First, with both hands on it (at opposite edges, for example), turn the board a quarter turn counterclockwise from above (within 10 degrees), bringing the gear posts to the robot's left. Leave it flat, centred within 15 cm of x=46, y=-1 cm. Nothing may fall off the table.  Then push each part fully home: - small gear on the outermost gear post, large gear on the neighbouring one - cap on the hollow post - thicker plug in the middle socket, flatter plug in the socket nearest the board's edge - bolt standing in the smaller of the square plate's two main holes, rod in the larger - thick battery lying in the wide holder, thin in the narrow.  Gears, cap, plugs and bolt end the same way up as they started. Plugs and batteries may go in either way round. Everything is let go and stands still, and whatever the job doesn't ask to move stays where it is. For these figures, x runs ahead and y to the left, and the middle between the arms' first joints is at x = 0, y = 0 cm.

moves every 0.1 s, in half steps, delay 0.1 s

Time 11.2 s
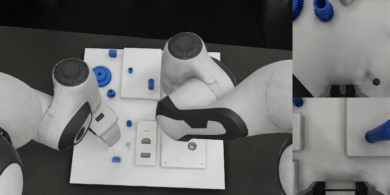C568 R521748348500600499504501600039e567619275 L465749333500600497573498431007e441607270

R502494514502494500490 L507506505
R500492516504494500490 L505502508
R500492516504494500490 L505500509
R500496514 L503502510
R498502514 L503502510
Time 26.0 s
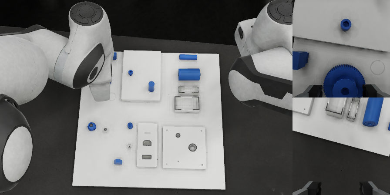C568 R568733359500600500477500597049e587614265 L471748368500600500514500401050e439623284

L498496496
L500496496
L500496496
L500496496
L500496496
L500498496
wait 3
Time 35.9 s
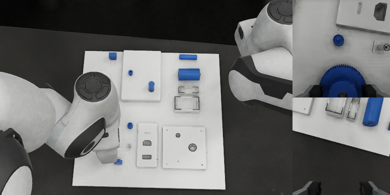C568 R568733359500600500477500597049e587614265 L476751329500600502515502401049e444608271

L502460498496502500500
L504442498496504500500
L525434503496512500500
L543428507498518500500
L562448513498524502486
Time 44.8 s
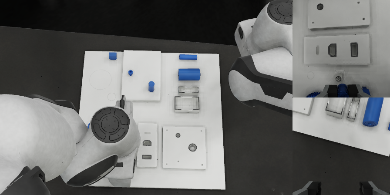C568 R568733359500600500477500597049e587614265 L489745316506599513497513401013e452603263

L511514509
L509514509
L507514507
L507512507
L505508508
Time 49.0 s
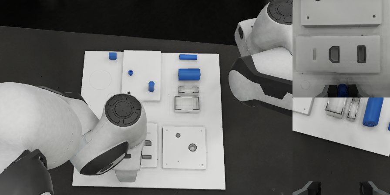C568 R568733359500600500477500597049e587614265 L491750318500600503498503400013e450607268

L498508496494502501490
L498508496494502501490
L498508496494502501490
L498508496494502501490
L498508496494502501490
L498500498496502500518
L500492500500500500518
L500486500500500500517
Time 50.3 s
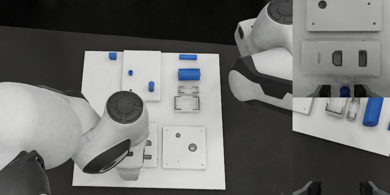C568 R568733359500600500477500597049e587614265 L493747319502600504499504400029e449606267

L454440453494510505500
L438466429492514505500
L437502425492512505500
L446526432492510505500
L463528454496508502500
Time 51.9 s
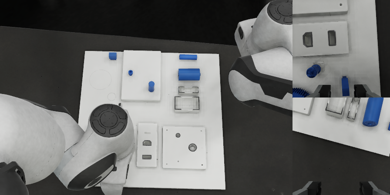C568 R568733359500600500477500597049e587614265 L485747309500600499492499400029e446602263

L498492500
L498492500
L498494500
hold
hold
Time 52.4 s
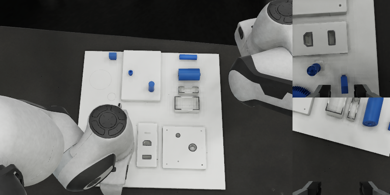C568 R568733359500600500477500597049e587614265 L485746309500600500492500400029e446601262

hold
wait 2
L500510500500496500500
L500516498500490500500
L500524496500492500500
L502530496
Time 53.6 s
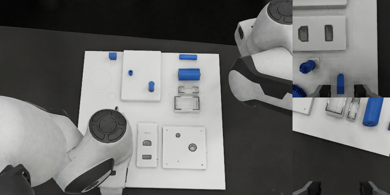C568 R568733359500600500477500597049e587614265 L483748307499600500495500400029e448602263

L506514503
L504514504
L504512504
L503508506
L503504506
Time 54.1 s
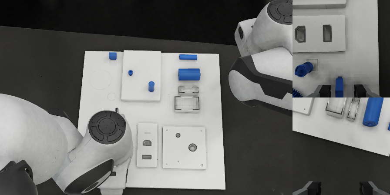C568 R568733359500600500477500597049e587614265 L484750307500600500496500400029e448603264

L503500506
hold
hold
hold
hold
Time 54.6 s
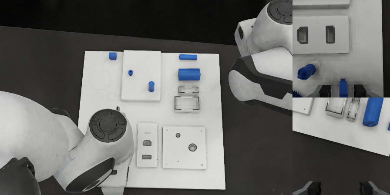C568 R568733359500600500477500597049e587614265 L484750308500600500496500400029e448604265

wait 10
L498498498498500500471
L498498498498500500471
L498498498498500500485
L498498498498500500492
L496498498498498500492
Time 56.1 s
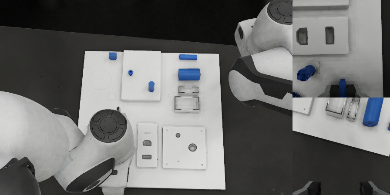C568 R568733359500600500477500597049e587614265 L485750308501600500495500400008e448604265

L496498500500498500492
L496492500
L498484500
L502466500498500502492
L506450499
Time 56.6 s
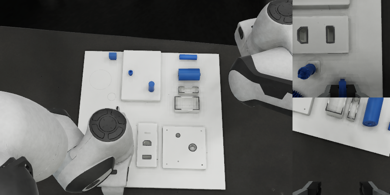C568 R568733359500600500477500597049e587614265 L484750308500600500496500400008e448603264

L525444503493500507492
L543442507489500511492
L570458514484500516492
L593472522478500519492
L593494524478500517492
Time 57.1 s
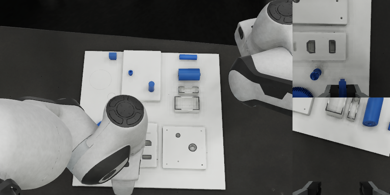C568 R568733359500600500477500597049e587614265 L490741308494600493498493400008e447600259

L587514522481500514492
L564542517487498508492
L542562513491498505492
L523564511492496503492
L513558511
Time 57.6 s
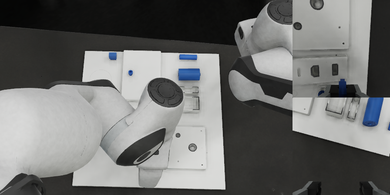C568 R568733359500600500477500597049e587614265 L501741310487598484498484401008e451603263

L510542513
L510530513
L511520513
L511516513
L511516511
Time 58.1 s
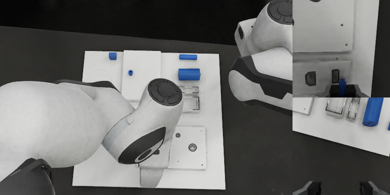C568 R568733359500600500477500597049e587614265 L501745310487597481500481402008e452607267

L509516511
L509516509
L507512505
L504508504
hold
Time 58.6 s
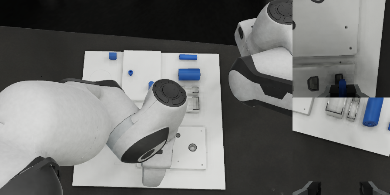C568 R568733359500600500477500597049e587614265 L502747311485597482499482402008e454608268

hold
hold
L498496500
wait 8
L498496498
L498496498
L498498498
L498498496
L498500496
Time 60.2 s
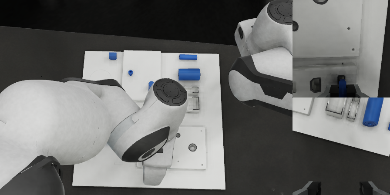C568 R568733359500600500477500597049e587614265 L503747312486597483500483402008e454608268

L498500496
L498508498
L500514498502500498492
L500520500
L500524500
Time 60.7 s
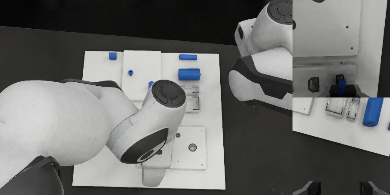C568 R568733359500600500477500597049e587614265 L502748311486598483499483401008e454608268

L500522504
L503522506
L503522510
L503520512
L504520514
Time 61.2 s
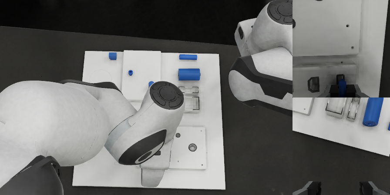C568 R568733359500600500477500597049e587614265 L502748311487598484499484401009e454608268

L506520515
L508518515
L512518515
L517518510
L521518508
L525516505
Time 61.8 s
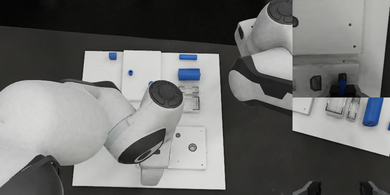C568 R568733359500600500477500597049e587614265 L502748312487598484499484401009e454608268

L527516503
L527516503
L527516503500500500492
L520516502506500495492
L516518502511500491492
L508520497517500486492
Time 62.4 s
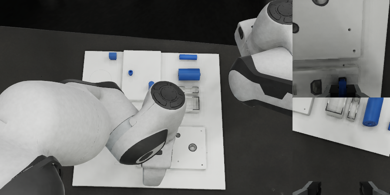C568 R568733359500600500477500597049e587614265 L503748312488598486498485401009e454608268

L504516498520500482492
L500514496522500481492
L497510494522500481492
L498508496517500488492
L500510496509500495492
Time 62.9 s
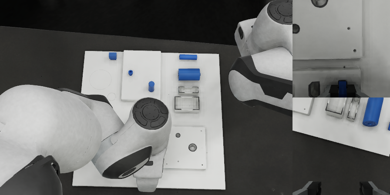C568 R568733359500600500477500597049e587614265 L503751311500600498496498400009e453608268

L500508496
L500508496
L500508496
L500508498
L500508498
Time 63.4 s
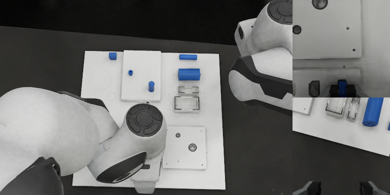C568 R568733359500600500477500597049e587614265 L502751311502600501496501400009e454608268

L500508498
L500508498
L500508498
L500500498498500502516
L500492498498500500516
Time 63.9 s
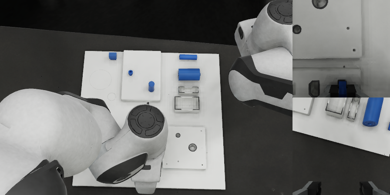C568 R568733359500600500477500597049e587614265 L502751311501600502496502400009e455607267

L500486498498500500515
L500478502
L501454506
L501434508
L491424525
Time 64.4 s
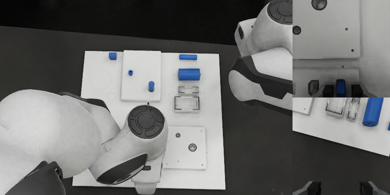C568 R568733359500600500477500597049e587614265 L503749311501600502497502400022e454607266

L481420542
L466436576
L457454605
L454474632494502503500
L456488648494500501500
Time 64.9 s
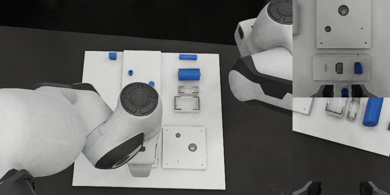C568 R568733359500600500477500597049e587614265 L498739321500600503498503400022e449603263

L463498657492502499500
L466508661492502497500
L466514665492502497505
L466516667492502497505
L467514669492502497506
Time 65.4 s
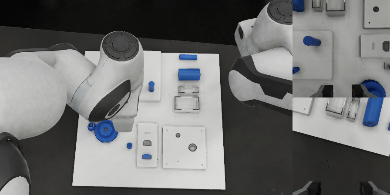C568 R568733359500600500477500597049e587614265 L488736347498600504498503400024e444608271

L469514669491502495500
L470518660491502495500
L471526652493502493500
L480542625493502493500
L487556600493500493500
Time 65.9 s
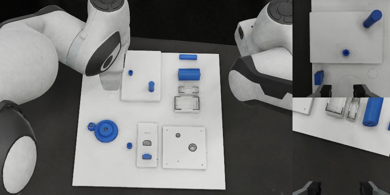C568 R568733359500600500477500597049e587614265 L480738373497600503498503400027e441621282

L497556567491500493500
L503546544493502493500
L505528530493502495500
L506510521495502494500
L506498517496502496500
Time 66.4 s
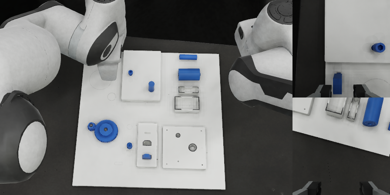C568 R568733359500600500477500597049e587614265 L478746382498600502499502400027e441632289

L506494513496502496500
L505494511496502496500
L503496510494502497500
L503498510496502496500
L505500508496502496500
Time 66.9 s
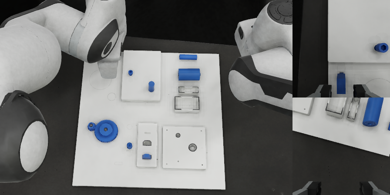C568 R568733359500600500477500597049e587614265 L478746383498600501498501400027e441633289

L504504504
L504504502
hold
hold
L498498498
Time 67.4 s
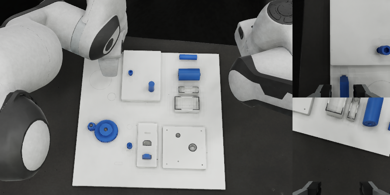C568 R568733359500600500477500597049e587614265 L479746384500600499498499400027e441634290

L496496498
L496496498
L498496498
L498498496
L500498496
L500498496
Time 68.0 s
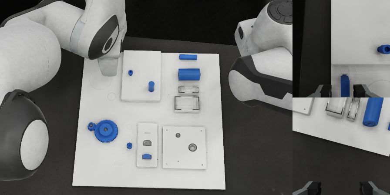C568 R568733359500600500477500597049e587614265 L479746384500600499498499400027e441634290

L500498496
L500498496
L498498496
L498498496
L498498496
L498498496
L498506496
L498514496
L497520494
L498526496
L498522500
L498518504
L499514508
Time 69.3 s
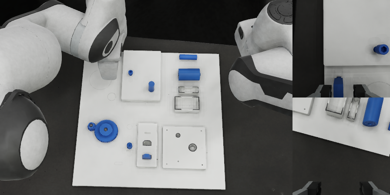C568 R568733359500600500477500597049e587614265 L479748382500600498497498400027e441634290

L499514510
L499514510
L499514510
L499512510
L501510510
L503506508
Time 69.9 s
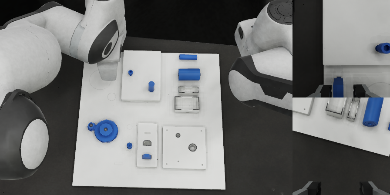C568 R568733359500600500477500597049e587614265 L478749382500600498498498400027e441635290

L503502508
L503498506
L503498506
L502498504
hold
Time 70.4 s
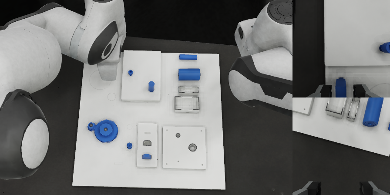C568 R568733359500600500477500597049e587614265 L478750383500600500497500400027e441636291

hold
hold
hold
L498500500500498500478
L498500500500500500478
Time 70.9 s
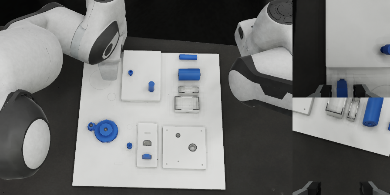C568 R568733359500600500477500597049e587614265 L479750383500600500498500400021e441636291

L498500500500500500490
L500500500500500500495
L500498500500500500495
L500498498500500500495
L500490498
L500482498
L504460485
L509436473498500500490
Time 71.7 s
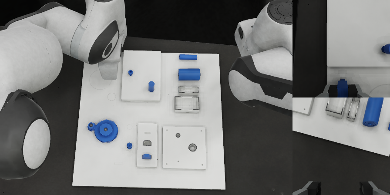C568 R568733359500600500477500597049e587614265 L479750384500600500498500400011e441635290

L523426435494500503490
L533422396491500507490
L542438350487500510490
L545454324485500512490
L545468306485500514490
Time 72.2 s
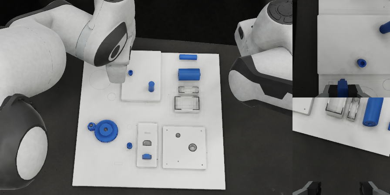C568 R568733359500600500477500597049e587614265 L486741375499600499498499400011e443627286

L542476302487500513490
L538478304489500513490
L537478309491500513490
L534478319491500511490
L531478327493500511490
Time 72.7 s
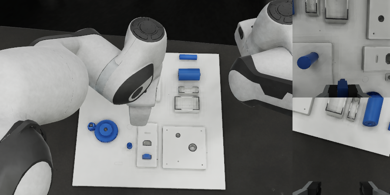C568 R568733359500600500477500597049e587614265 L497740344491599490498489401011e449614276

L522488359495500509490
L513498386497500506490
L500520426
L491538455
L485540474
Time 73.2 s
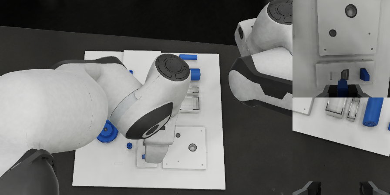C568 R568733359500600500477500597049e587614265 L504741323486598486498486401011e453609269

L486540485
L491528489
L495518489
L497508490
L497502492
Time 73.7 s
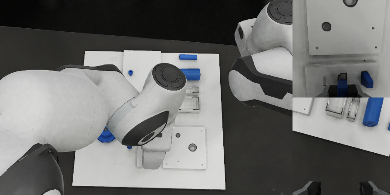C568 R568733359500600500477500597049e587614265 L502747321486598486499485401011e453611271

L497502492
L497502492
L497502492
L495502492
L495500494
L496498496
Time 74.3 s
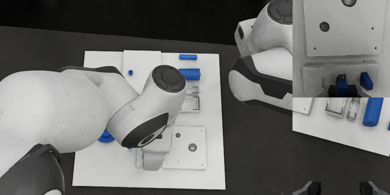C568 R568733359500600500477500597049e587614265 L503747321486598486499486401011e453611271

L498496498
L500496500
L500494500
L500494500
L500494500
L500496500
L498496498
hold
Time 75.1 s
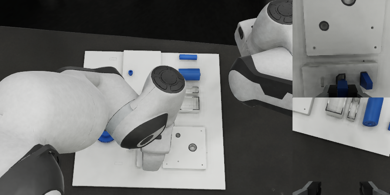C568 R568733359500600500477500597049e587614265 L502747321486598486499486401012e453611271

hold
hold
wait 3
L502508500
L504516500500500502490
L504520502
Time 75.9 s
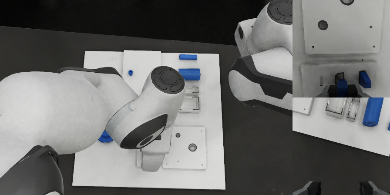C568 R568733359500600500477500597049e587614265 L502747320486598486499486401012e453610271

L504526502
L505526506
L505526508
L506522513
L506520517
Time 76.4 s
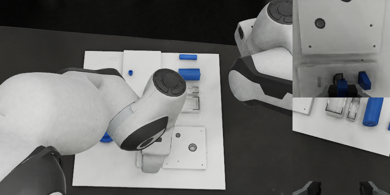C568 R568733359500600500477500597049e587614265 L502748320485598487499486401012e454611271

L506520521
L506518521
L510518519
L512518517
L517518512
L521518510
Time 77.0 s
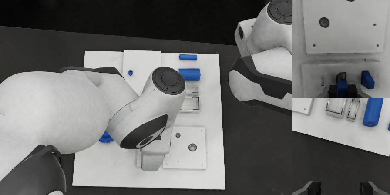C568 R568733359500600500477500597049e587614265 L502748321485598487499487401012e454611271

L523516507
L525516507
L521516506
L519516506
L513518507503500494490
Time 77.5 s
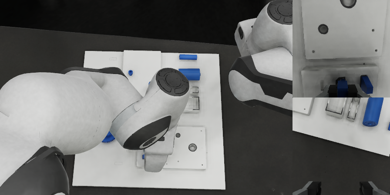C568 R568733359500600500477500597049e587614265 L504748320485598488498487401012e455611271

L507518507507500489490
L500520504512500485490
L492520499514502482490
L485522496516500480490
L481522492514500480490
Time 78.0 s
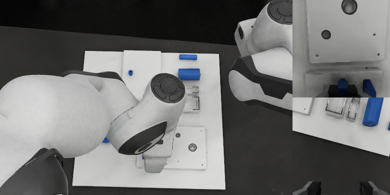C568 R568733359500600500477500597049e587614265 L505748321491599495497494400012e454610270

L483526494509500487490
L483528494503500492490
L483528494
L483528496
L485528496
